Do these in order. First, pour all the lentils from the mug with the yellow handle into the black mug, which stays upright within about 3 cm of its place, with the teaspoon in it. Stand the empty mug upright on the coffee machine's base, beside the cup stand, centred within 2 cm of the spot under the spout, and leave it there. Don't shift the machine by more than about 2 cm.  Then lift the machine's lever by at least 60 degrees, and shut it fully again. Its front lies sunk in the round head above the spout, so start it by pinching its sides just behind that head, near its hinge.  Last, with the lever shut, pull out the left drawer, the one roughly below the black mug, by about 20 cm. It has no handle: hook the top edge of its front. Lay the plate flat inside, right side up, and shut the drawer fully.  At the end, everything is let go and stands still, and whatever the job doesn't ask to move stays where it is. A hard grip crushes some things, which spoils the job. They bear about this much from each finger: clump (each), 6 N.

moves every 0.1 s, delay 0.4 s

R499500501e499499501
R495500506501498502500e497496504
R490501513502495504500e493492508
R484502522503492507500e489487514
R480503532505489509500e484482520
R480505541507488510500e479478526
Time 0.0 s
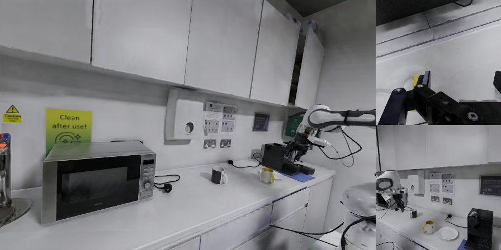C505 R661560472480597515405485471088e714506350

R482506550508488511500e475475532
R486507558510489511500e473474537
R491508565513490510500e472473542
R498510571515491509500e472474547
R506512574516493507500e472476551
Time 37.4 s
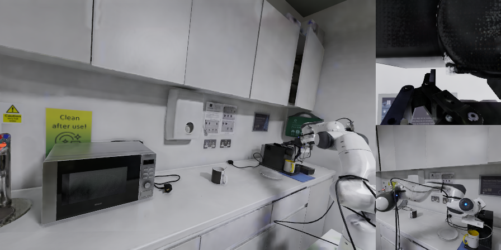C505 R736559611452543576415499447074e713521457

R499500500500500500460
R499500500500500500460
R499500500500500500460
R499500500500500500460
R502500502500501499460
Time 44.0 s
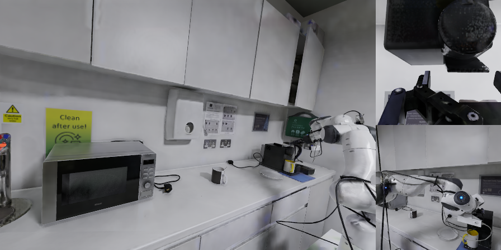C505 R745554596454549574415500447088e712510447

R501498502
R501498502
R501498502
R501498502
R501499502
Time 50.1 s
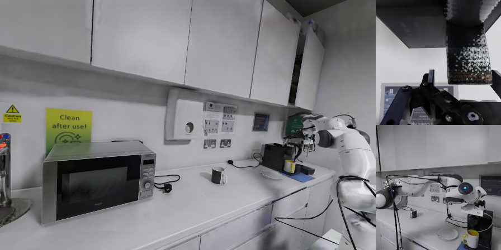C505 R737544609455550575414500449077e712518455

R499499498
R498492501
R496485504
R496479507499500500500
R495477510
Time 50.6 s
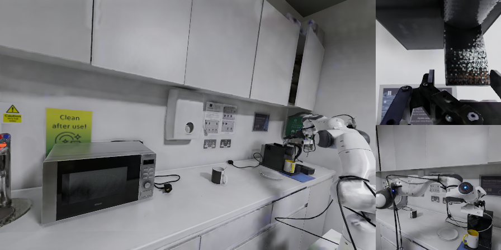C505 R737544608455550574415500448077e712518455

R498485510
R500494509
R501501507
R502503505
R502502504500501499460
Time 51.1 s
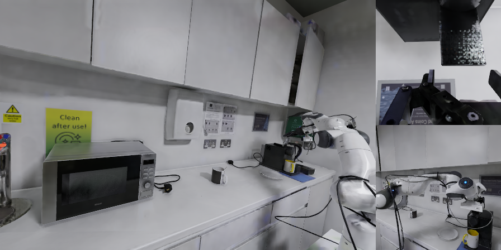C505 R735536609454551573415499448077e712519456

R501500503500501499460
R501499502500500500460
R500499501500500500460
R501500500500500500467
R501500499500500500477
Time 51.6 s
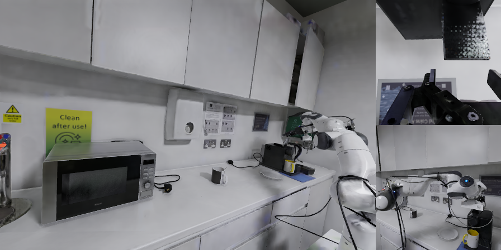C505 R735537610455552573415499448069e713521457

R500500499500500500488
hold
hold
hold
hold
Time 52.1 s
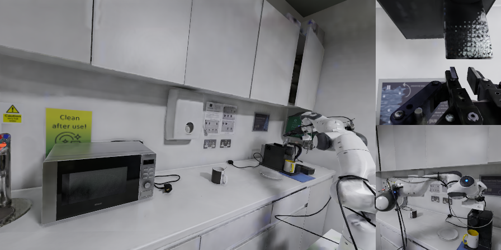C505 R735537611455552573415499448020e713522458

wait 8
R503504494499500499500
R507508489498500499500
R510512483497500498500
R511513479496500498500
R511513476496499497500
R510513475497499497500
R510514474498498498500
R510517474
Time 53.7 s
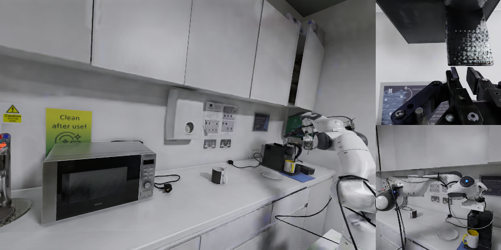C505 R737539610456554572414499449020e713521457

R509519474
R509519474
R507520480
R504521485
R503523491
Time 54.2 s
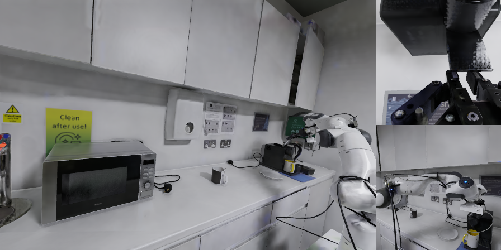C505 R742543604458557570414499449020e712517454

R502524494
R500518501503500500500
R497511506504500500500
R494503512504501500500
R491500518504501500500
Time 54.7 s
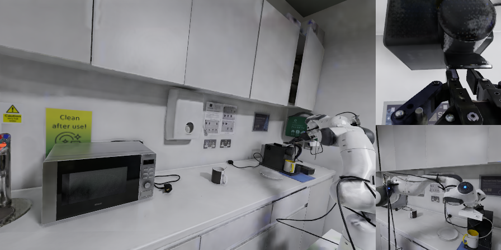C505 R744552598457560568415498448020e712514451

R491499521504501500500
R491498525504501500500
R495503523504502500500
R498508521503502500500
R501512517503502500500
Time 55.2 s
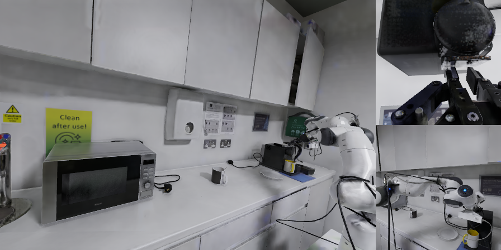C505 R742555599456560567415498447020e712514452

R502512515503502501500
R503513513503502501500
R503512512503502500500
R503515511
R503518511
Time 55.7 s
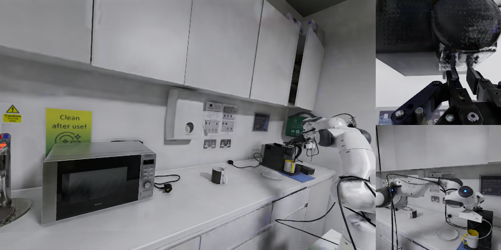C505 R739556603456559568415499447020e711516453

R502521510
R502523510
R502523509
R502523508
R502523508
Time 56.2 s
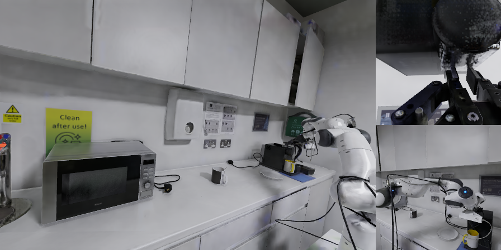C505 R739556603456558569415498447020e711516454

R502523508
R502523508
R502523508
R502523508
R502523508
R503517505
R505512503
R507499497
R510485491
R513472486
R512460481
R509461481
R506468483
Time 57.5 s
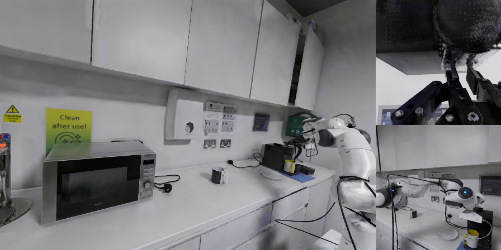C505 R739556604457558569415499448020e711516454

R503482489
R501494493
R500501496
R500502497
R501502497
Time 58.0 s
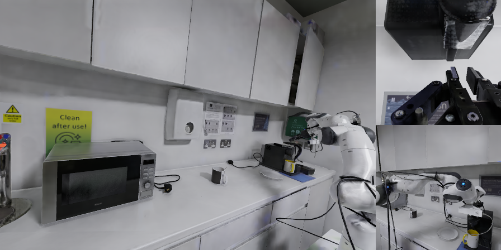C505 R743543599458557570415501448020e712512450

R501502497
R501502497
R501501498
hold
hold
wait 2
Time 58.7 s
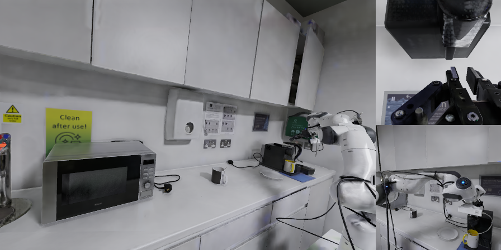C505 R744544598458557570415500448020e712512449

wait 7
R494501500499499500500e499499500
R478504499497498500500e493497499
R455508499494496500500e485492497
R426513496490495499500e475487493
R398518491487493497500e465482489
R374521481484491495500e457477482
R357525468483490493500e453474474
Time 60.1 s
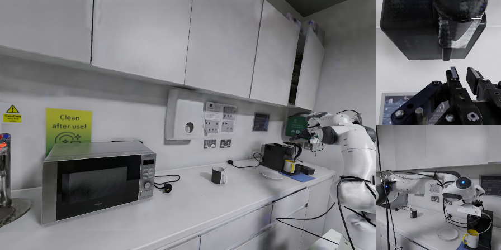C505 R739544597456559567416498446020e709511448

R399517472489494494500e466479477
R394519460489493492500e466477470
R383524443488491488500e466476462
R412519453491493490500e474481469
R392521437492491488500e473479461
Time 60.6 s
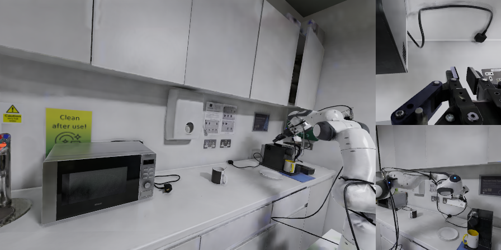C505 R692552591451574546424490436020e697505444

R383524417492489484500e475477452
R413519434495492488500e483482461
R402519415497489485500e486481452
R402522395500486482500e493481445
R430517418501490486500e497485456
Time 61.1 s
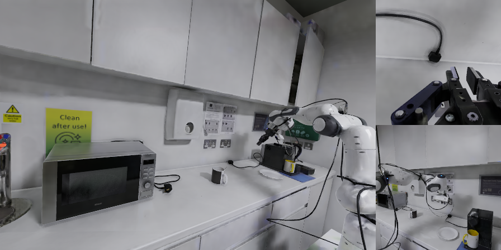C505 R650561569458587525433489427020e686498433

R423517400504487486500e504485449
R429518384507483484500e513486446
R450514412507487489500e513490458
R448514396510485489500e521491455
R455516385514481489500e530492455
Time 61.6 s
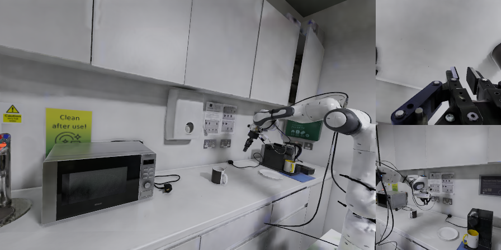C505 R615569536473595514445497417020e680493418

R457519367518477489500e540494455
R469512400514483495500e534496467
R479511400515481498500e541499472
R488511403516479500500e546501479
R491514393518476501500e551503484
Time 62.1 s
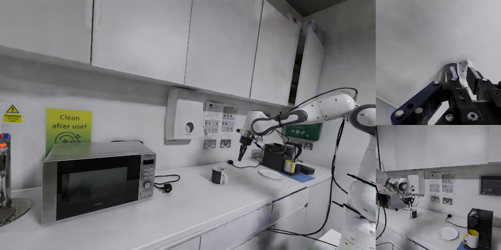C505 R591578489493598521471518406020e686489402

R494515388518474503500e554506490
R501514395516474505500e554508496
R506512410513476507500e551509503
R508510425510478508500e545509507
R507507440508481508500e538509509
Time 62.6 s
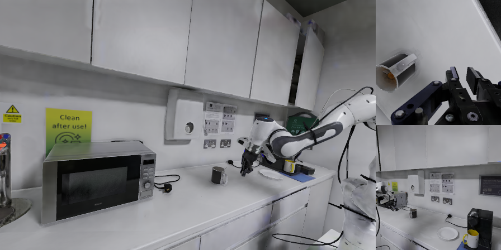C505 R585584447492591540501540408020e700489393

R505504453505485508500e529508509
R501501467502490507500e520506508
R497498480499494505500e512503506
R493495488498496504500
R491494492498498503500
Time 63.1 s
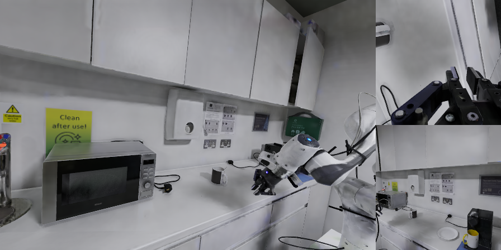C505 R589590420476583551522556420020e714491393

R490495492497498503500
R490496492497498503500
R490496492497498503500
R492496494498499502500
R494497496
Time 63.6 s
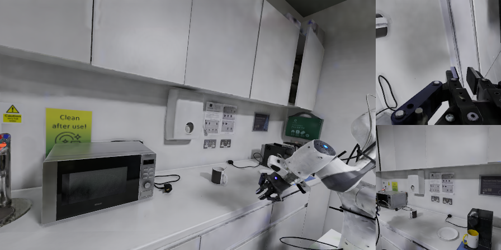C505 R591591416473581552524558422020e718492394

R495497498
R496498499
R497498500
hold
hold
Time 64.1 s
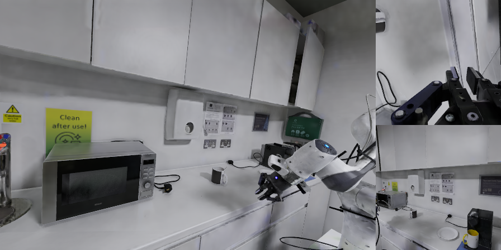C505 R589590415470581550524557422020e718492394

hold
R500502500
R500502500
R500502500
hold
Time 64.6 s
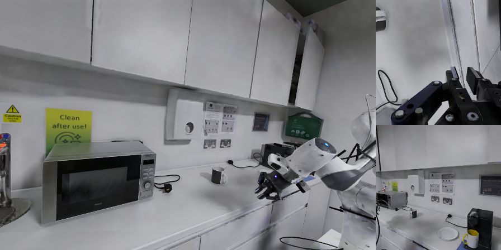C505 R589589415469581549524557421020e718492394

hold
R497505499501499500529
R494510498502499500529
R487522496504498501526
R480532494507496501516
R481530495506496501507
R478535496506496500500
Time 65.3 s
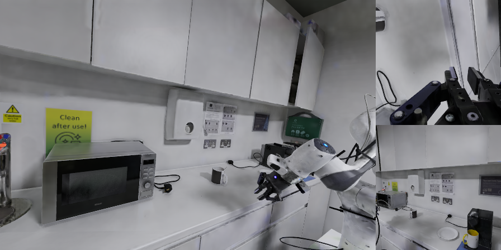C505 R588590414470582549524557421028e716492394

R474536497507496501500
R471540497508496501500
R477532497506497501500
R476535495505496500500
R474536495505496500500
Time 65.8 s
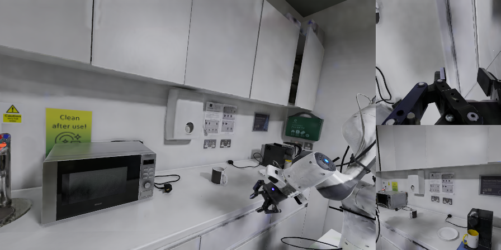C505 R583601412467577554527563427050e702489392

R472539495507495501500
R478532497505497500500
R478534499506497500500
R476534501507497500500
R478530503507497501500
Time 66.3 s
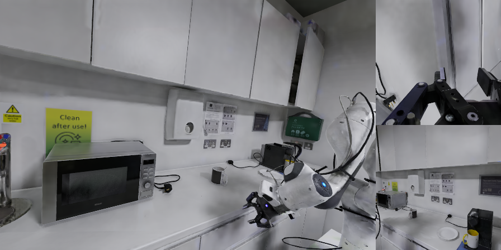C505 R576613410465573559529568433050e685489392

R479532506506497501500
R480530509505497501500
R485522509504498500500
R487518512503498500500
R488514514503498500500
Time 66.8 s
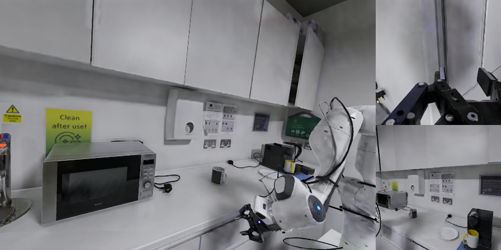C505 R569625409462569562531573439050e667492393

R490511516503498501500
R493508513
R495507512
R496506510
R496505511502499500500
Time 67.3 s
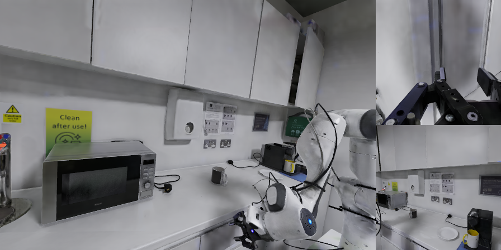C505 R564634411461566564533575443050e656497394

R496505511
R496504509
R497504509
R497504509
R498502508
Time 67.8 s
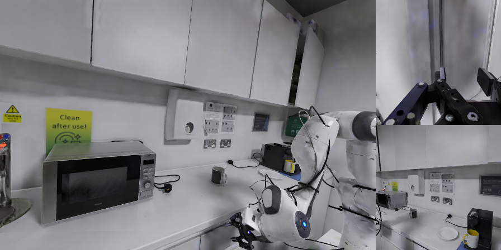C505 R562637414461565565533576444050e652499395

R499501507
R500499505
R500498505
R500498505
R500498505
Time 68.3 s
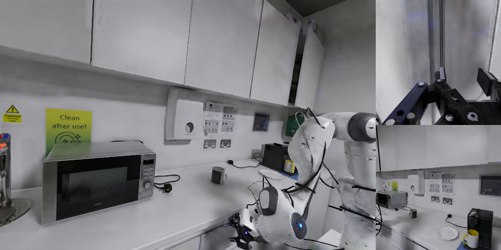C505 R561639416461565565533576444050e650500396

R501498504
R501499502
R502499499
R502499498
R502500498
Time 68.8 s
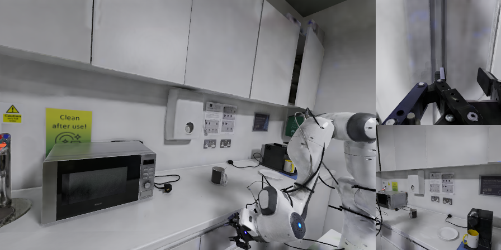C505 R560639417460565565533576445050e649500396

R502499499
R503499500
R503499501
R502499501
R502499500
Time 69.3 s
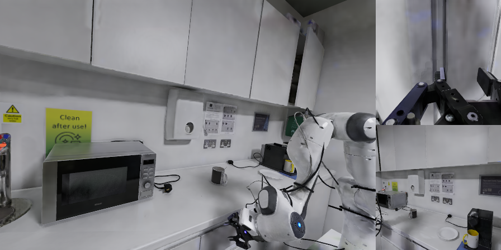C505 R560639417460565565533576445050e649500396

hold
hold
hold
R500498500
R500498500
R500498500
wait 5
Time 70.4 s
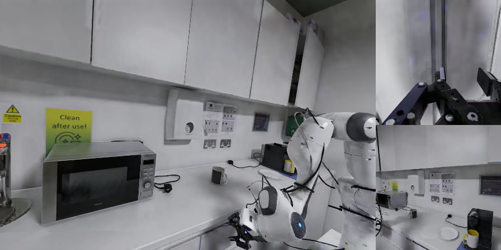C505 R561639417460565565533576445050e650500396

R499502502
R498504503
R496508506
R494512509
R493515511
R492518512
R491518511
R488518510
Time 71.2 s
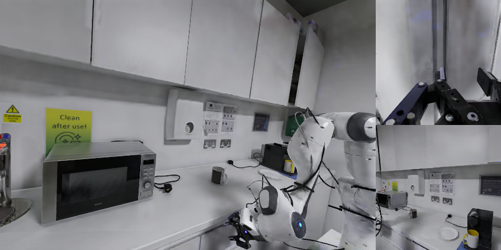C505 R560638418459564565533577445050e649500397

R487518510
R486518509
R486518509
R486518509
R486519510
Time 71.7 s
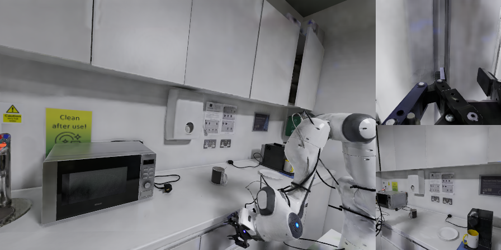C505 R560641421459563566533577446050e647502398

R486519510
R486519510
R486519509
R488519506
R489519504
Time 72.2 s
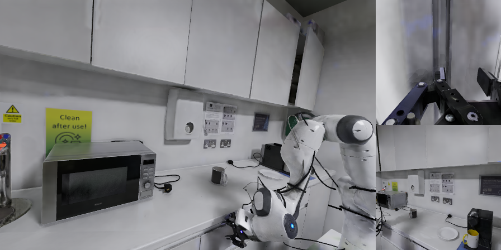C505 R558644424459563566533578446050e645503399

R490520504
R490520504
R491519505
R491518505
R491516505
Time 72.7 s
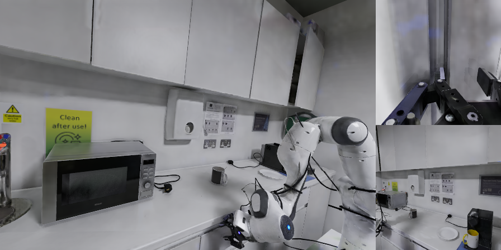C505 R557646425459563566533577446050e642505400

R491516505
R491516505
R491516505
R491516505
R491516505
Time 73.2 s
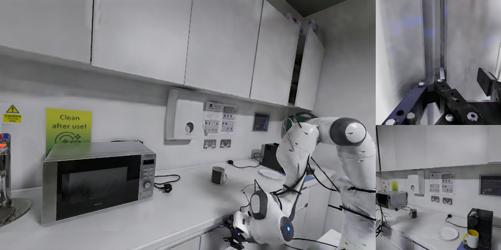C505 R557647425459563566533577446050e641506400

R491516505
R491516505
R493516502
R494516500
R499516493
R503516486
R509516476
R515516466
R521516458
R525516451498499498500
R528516448497499497500
R528516447496499497500
R528516447496500497500
R527516448496500497500
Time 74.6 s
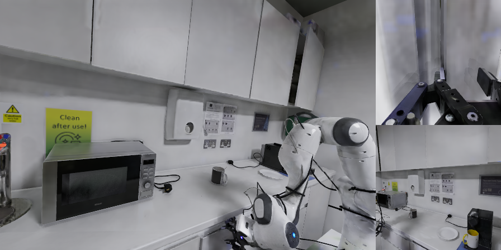C505 R560647420458561568531579448050e642506397

R527515449496500497500
R526515450495499497500
R526515450495499496500
R526515451495500496500
R526515451496500497500
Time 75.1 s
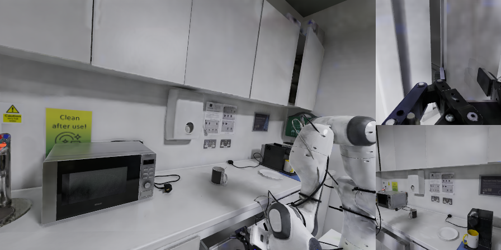C505 R568647407458560568531580449050e644504392

R526515450496500497500
R520515460496500497500
R519515462496500497500
R518514465496500496500
R518514468496501496500
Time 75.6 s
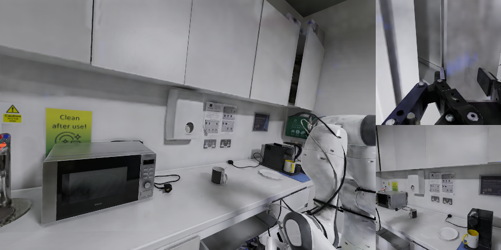C505 R575647396458560568531580448050e646503388

R515514472496501496500
R514514474496500497500
R513514475496500497500
R513514476496501497500
R513514475496501496500
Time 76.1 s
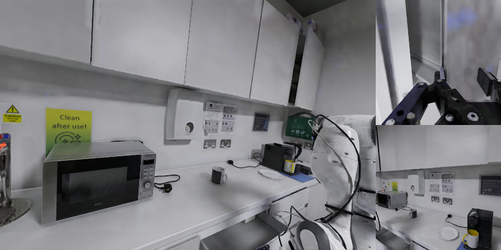C505 R580647387458561567532580448050e647503384

R513514476496501496500
R513514476496501496500
R512514476496501497500
R511514478496501497500
R510514481496500497500
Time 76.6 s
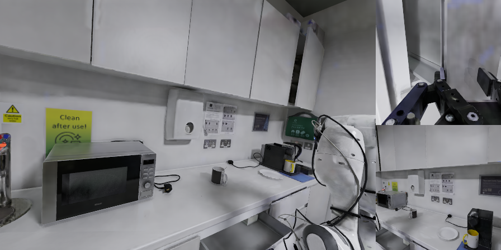C505 R582647383457561567532579448050e647503383

R508514483497500496500
R507514484497501496500
R507514485497501496500
R507514485497501496500
R507514485497501496500
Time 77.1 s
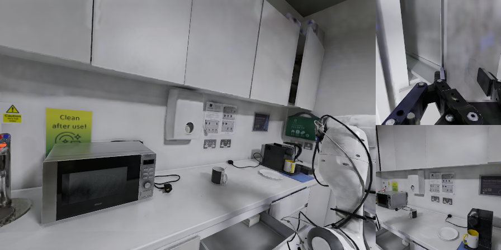C505 R584647381457561567531579448050e648502382

R507514485497501496500
R507514485497501496500
R507512485497501496500
R507510486497501496500
R506505487497501496500
R506499488497501496500
R506490490497501496500
R505482493497501496500
R507469498497503496500
R510459502497506496500
R514451510498510496472
R517446517498512497472
R518449532499515497475
